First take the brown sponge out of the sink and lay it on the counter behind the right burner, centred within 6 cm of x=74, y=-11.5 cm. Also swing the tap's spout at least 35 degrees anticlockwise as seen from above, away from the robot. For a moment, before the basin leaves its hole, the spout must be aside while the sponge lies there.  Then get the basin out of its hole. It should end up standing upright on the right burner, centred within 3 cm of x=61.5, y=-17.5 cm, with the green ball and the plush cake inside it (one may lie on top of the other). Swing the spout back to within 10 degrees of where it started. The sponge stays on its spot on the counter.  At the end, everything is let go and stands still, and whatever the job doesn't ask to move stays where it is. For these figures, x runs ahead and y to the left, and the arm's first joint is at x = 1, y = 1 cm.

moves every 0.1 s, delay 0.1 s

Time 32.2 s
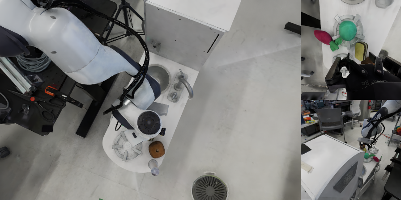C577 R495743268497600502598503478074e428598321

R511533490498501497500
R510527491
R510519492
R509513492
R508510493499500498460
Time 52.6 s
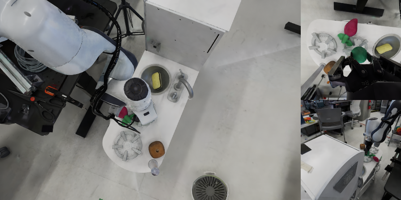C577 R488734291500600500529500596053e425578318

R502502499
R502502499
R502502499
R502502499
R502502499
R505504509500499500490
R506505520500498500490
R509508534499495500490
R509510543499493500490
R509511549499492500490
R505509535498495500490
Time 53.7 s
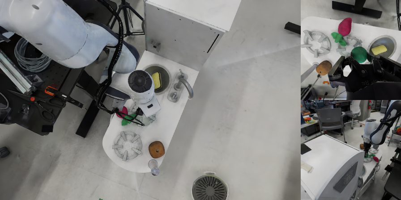C577 R492736302499600502522499598053e427579322

R504509533498495499490
R504509533498495498490
R505511538498494498490
R504510531498496498490
R505512533498496498490
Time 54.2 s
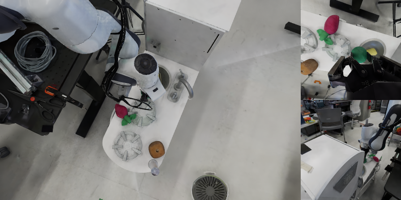C577 R494739317498600502513498599053e431580329

R505514535498495498490
R506516536498494498490
R505514527498496498490
R506518521498498498490
R507521514497499497490
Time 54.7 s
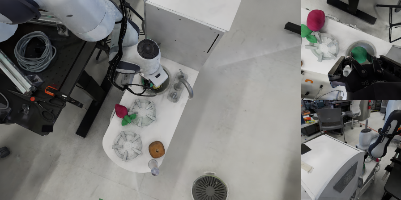C577 R495743330497600502504498600053e434583335

R508523509497499497490
R507524504497500497490
R506523499497501497490
R506521496497501497490
R506519494497501497490
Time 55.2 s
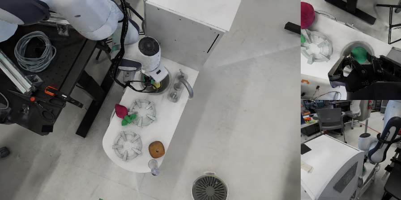C577 R495749333497600502502498600053e435588337

R506516495497501497490
R506515496497501497490
R506515496497501497490
R505515496497501497490
R505512496497501497520
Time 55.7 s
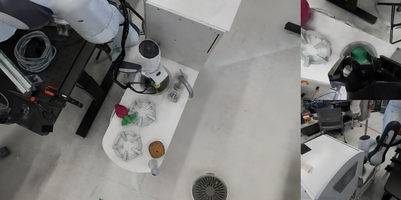C577 R495753333498600502503498600053e435592337

R505509496497501498520
R505507496497501498520
R505505496497501498513
R503505497497501498500
R503505497497501498500
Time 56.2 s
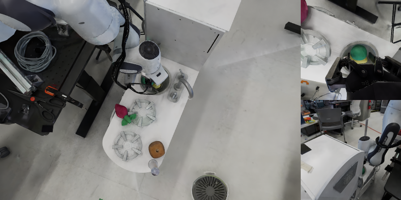C577 R496754333498600502503498600073e435594337

R502504498498501498500
R502503499
R501502499
hold
hold
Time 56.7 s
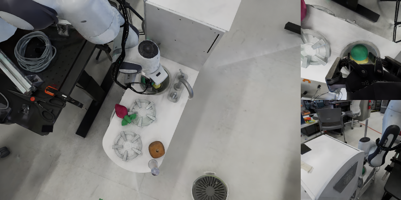C577 R497755332500600500504500600073e435595339

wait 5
R500490501
R500481501
R500467499
R498455497
R498452489501501501460
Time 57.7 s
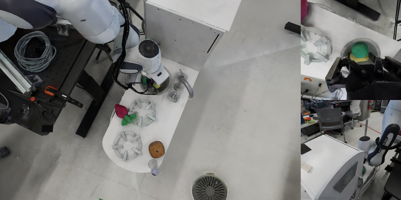C577 R499752331501600499504501600073e435593338

R497453480501501502460
R496464473501502503460
R495475473502501504469
R494484477502500504478
R496489484503499503488
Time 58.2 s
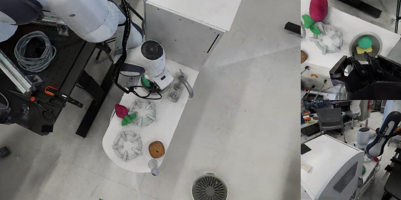C577 R502740320502600498508502600032e434584335

R498492489503498503500
R500493493503498503500
R501494495502498503500
R502495495502498502500
R501496496502497502500
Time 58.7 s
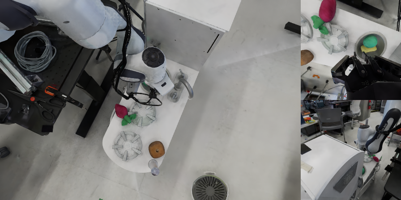C577 R503739316502600498508502600029e433584331

R501497495503497502500
R500498494503498502500
R500499497503498502500
R499500500503498502500
R499500503503498502500
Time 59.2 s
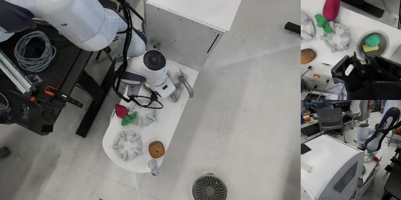C577 R504738312502600497508502600029e432584330

R499501505503497502500
R499501505503497502500
R499500503502498502500
hold
hold
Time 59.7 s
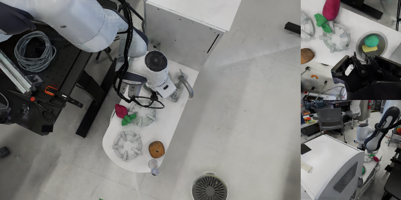C577 R503738313500600499506501600029e432584329

hold
hold
hold
R500508501
R501516501
R501526501
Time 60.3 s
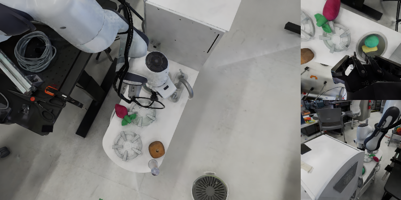C577 R503739314499600500506500600029e432586329

R502533500
R503533500
R504529499
R505522499
R506516499
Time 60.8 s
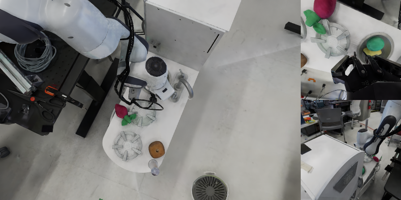C577 R502749314498600500506500600029e432594329

R506511499
R505507499
R504506500
R503505500
R503505500
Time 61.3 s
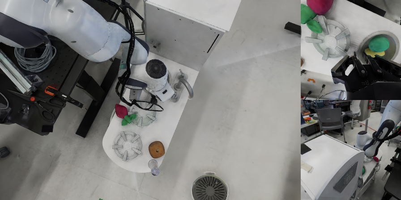C577 R503753314499600500506500600029e432599329

R503505500
R502505501
R502505501
R502505501
R501505501
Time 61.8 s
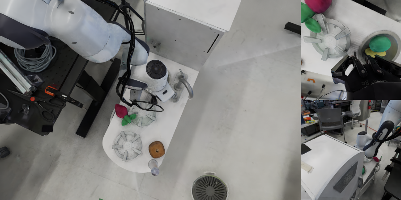C577 R503754313499600500506500600029e432600329

R501505501500500499471
R501505501500500499471
R500505502500500500474
R500506501500500500483
R498503498499501499488
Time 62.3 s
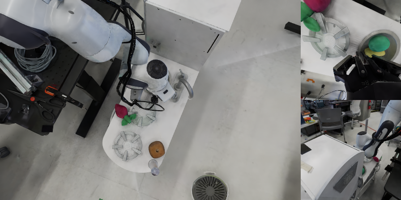C577 R504754314499600501506499600013e432600329

R499503498499501499488
R498503498499501499488
R498503498
R498503498
R498503498
R498503498
R498498498
R499493498
R498484499
R498475499
R498459499
R498444499
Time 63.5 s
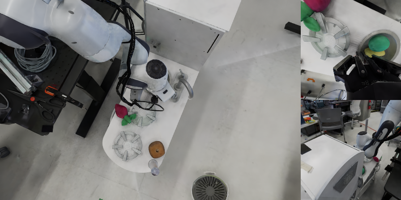C577 R504753314500600500506499600013e432597329

R497437499
R495435500
R492449501
R488464503
R486477504501501503490
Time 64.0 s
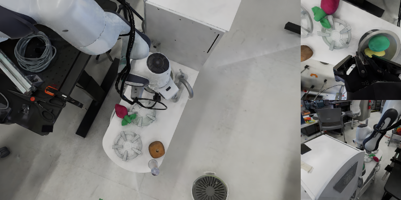C577 R506738313502600499505500600013e432586329

R487484504501501503490
R490486504
R492486504
R494486503
R495488503
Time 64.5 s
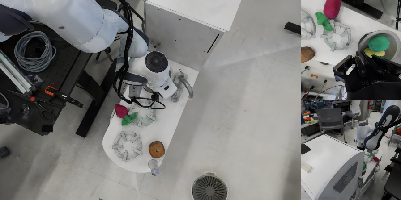C577 R504736313501600500506500600013e431583329

R497492503
R498497502
R499501502
R500503501
R502504500
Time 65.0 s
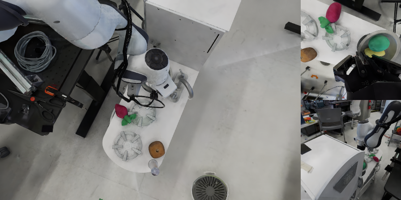C577 R502733314499600500506500600013e431579329

R503503499
R503503499
R503503499
R503503499
R503503499
R503503499
R502493497500501499490
R500483494500503499490
R495474485499505499490
R488466476499507500490
R478466468499508500490
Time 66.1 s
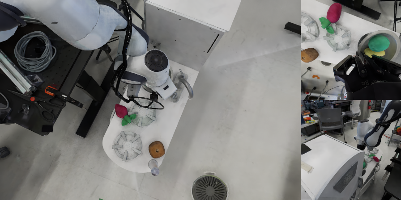C577 R503730311501600500510500599013e430577327

R470469463500509501490
R468475466500508502490
R467480466500509502490
R467484467500509502490
R469486468500509501490
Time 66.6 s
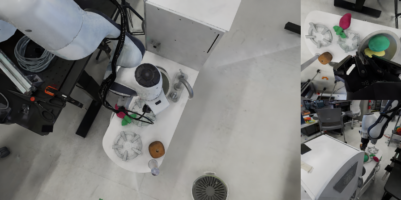C577 R496724296501600501523499597013e425571321

R468488465499509501490
R468489463499510501490
R470490464499509501490
R470491464499510501490
R470491463499510501490
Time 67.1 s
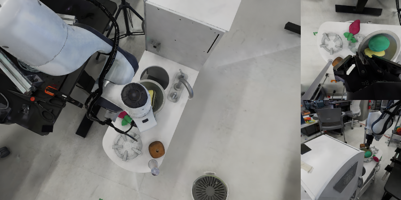C577 R487723283500600501535499594013e421569315

R472492465499510501490
R472492463499510501490
R472492462499510501490
R474492463499510501490
R474492461499510501490
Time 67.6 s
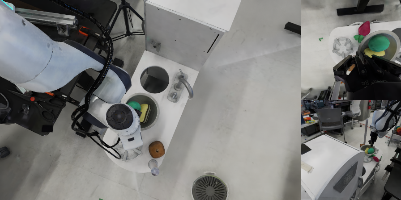C577 R477723267500600501549499587013e415569309

R475493460499510501490
R476493461499509501490
R476496460499509501490
R476498459499509501490
R478500461500508501490
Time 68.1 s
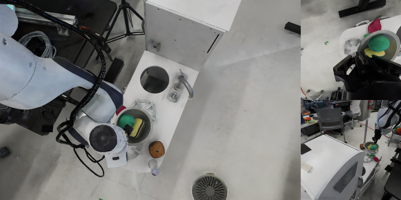C577 R469722254501600501560499580013e411570304

R479505462500507501490
R482508465500505501490
R485510470499504501490
R489510474
R493512481499501501490
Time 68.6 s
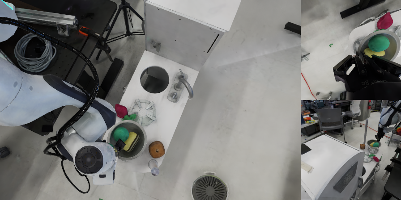C577 R460723241501600501568499573013e407573299

R495512486
R497512489
R497512490
R497509490500499501490
R498509491
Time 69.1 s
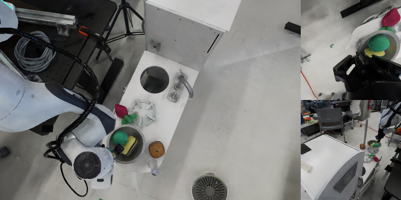C577 R459727239501600501570499571013e406577298

R498509492
R499509493
R499507495
R499504495499497501490
R499502495499497501490
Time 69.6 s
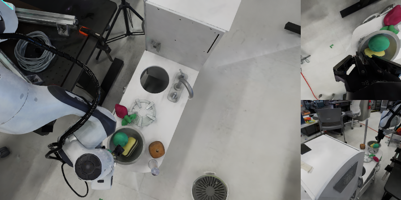C577 R459730238501600501571499571013e406579297

R499501495499497501490
R499500495499497501490
R499500495499497501490
R498500496
R498501497
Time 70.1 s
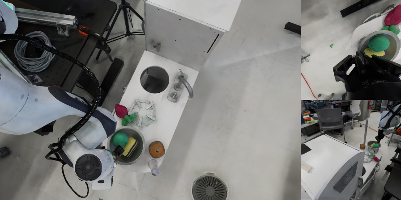C577 R459730237501600501569499572013e407580297

hold
hold
hold
hold
hold
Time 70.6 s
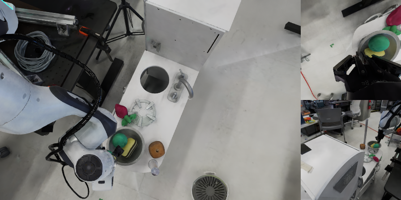C577 R459730237500600500568500573013e407580297

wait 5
R500500500
R500501500
R500503500
R500504500
R500504500
R500503500
R501502499500501500520
R501502499500501500520
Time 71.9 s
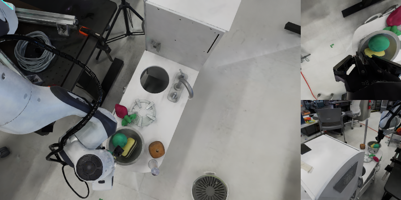C577 R459731237500600500569500573013e407581297

R500502500500501500520
R500502500500500500511
hold
hold
hold
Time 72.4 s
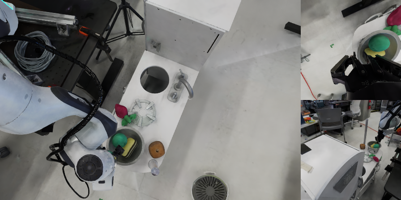C577 R459731237500600500569500573032e407581297

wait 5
R500496500
R500492500
R500486500
R499480501
R499471502
R497465504
R495462506
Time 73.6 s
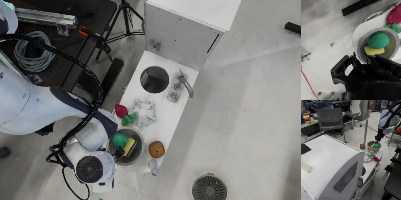C577 R460727235501600499569500573032e407579298

R493462509
R492471511
R491480512
R492488512
R492492512
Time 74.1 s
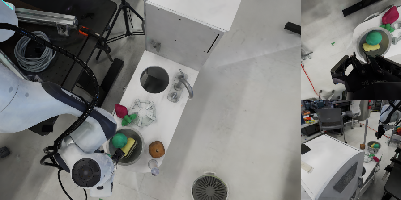C577 R460719234500600499569500573032e406572299

R493494510
R495496508
R498498504
hold
hold
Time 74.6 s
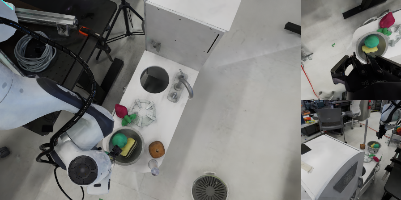C577 R458717237499600501569500573032e405569299

R502502499
R502502498
R502502498
R502502498
R502502498
R502502498
R501502498
R501502498
R501502498
R501502498
R500502498
R504492501500501500523
R507482504500502499523
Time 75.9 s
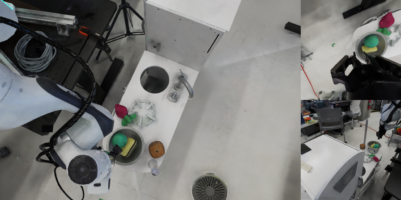C577 R459717237500600500569500573035e406568300

R517475513500503499520
R525470521501504499511
R522472524501503500500
R524477532502504500500
R524481536502505500500
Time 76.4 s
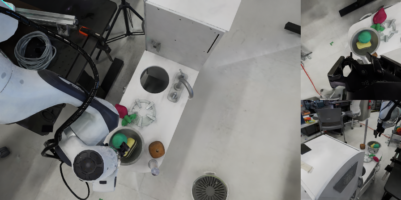C577 R468711241503600499571498570056e407566302

R526484539503506500500
R518487532502504501500
R520488532502505500500
R521490532502505500500
R525490535502506499500
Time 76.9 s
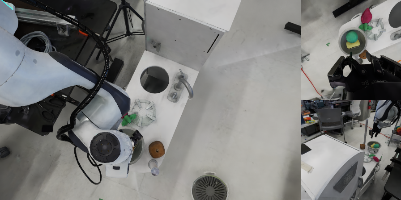C577 R479709252505600500575496566056e411564307

R520491529502505500500
R523491529502506499500
R525492529501506499500
R530492531501507498500
R525493526501505499500
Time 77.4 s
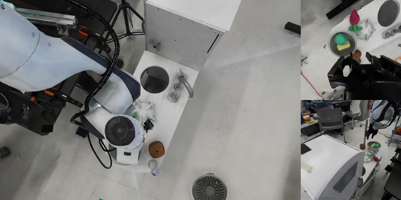C577 R488708261507600502579494562056e415564311

R528494527501506498500
R530494526501506498500
R534495528501507498500
R528497523501506498500
R530499524501506498500
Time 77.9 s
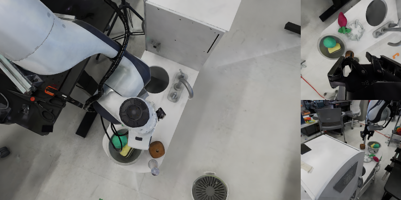C577 R500706273510600502583491556056e420564317

R532501524501506498500
R537502527501507498500
R531502522501505498500
R533502523501505498500
R534502524500506498500
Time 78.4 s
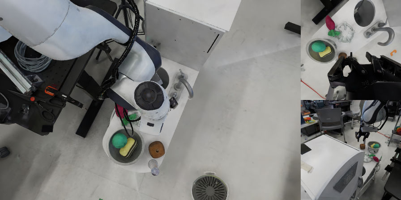C577 R510706283513599503586488550056e424566322

R537502526500507498500
R531503521500505499500
R532504522500505499500
R533504522500505499500
R536505524500506499500
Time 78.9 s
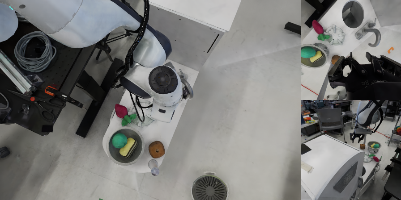C577 R522706293516599503588484544056e428570327

R530504519500505500500
R531507521500504500500
R533509522500504500500
R536510526501504500500
R528509520500503501500
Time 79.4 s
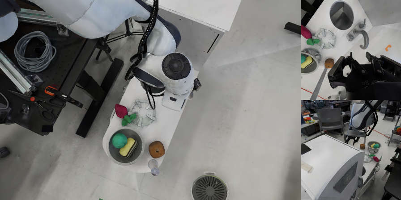C577 R533707302519598502590481539056e431576332

R526515517500503501500
R524522513500503501500
R520530508
R517536505
R510533500
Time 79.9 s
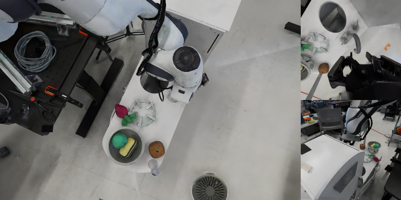C577 R540715307520598502591480536055e434585336

R504527497500501502500
R498515496501508502500
R494506495503515502500
R487499496504521502500
R480497496504524502500
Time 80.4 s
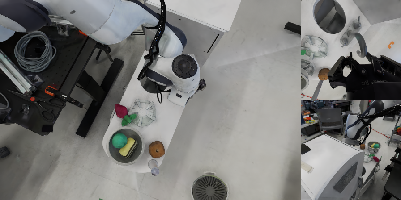C577 R539722305520598503595480524055e435592336

R472497500504525502500
R465495504504526502500
R463492510505525503500
R461490513505525504500
R465489515504521504500
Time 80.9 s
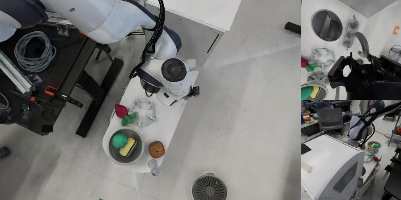C577 R532724304521598503598479494056e435589336

R469489514503517503500
R475489512502512503500
R480490509501507503500
R484490506500504503500
R487490505500502502500
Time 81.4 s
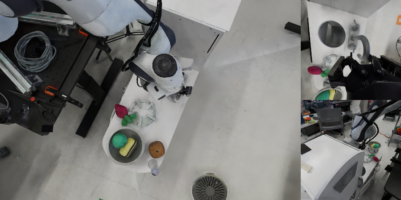C577 R526724308520598503595481476056e435583338

R492485502
R495479499
R493467499
R489456500
R479448500500501502533
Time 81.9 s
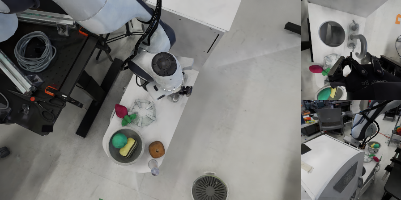C577 R526719306521598502595480475056e433577338

R470443500500500503533
R459440499501500503530
R451438499501500504521
R452446500501499503512
R456454501501498503500
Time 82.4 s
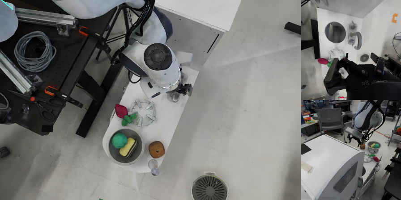C577 R519701303521598500594480473088e429562339

R466469504502498502500
R475481505502498502500
R482489506
R487493506
R490494505
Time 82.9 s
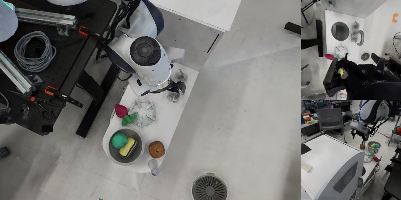C577 R512694303520598501595481474088e424552339

R492493505
R493493504
R495494504
R497496503
R498498502
